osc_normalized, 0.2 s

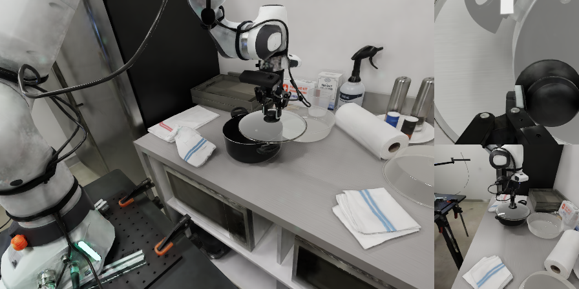R 686 -3 186, -2 0 -100, -4 100 0, 46. Camera 48 -474 605, 51 65 -56, 72 -68 -13

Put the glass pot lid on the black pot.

[-0.018, 0.127, -0.011, 0.000, 0.000, 0.000, 0.86]
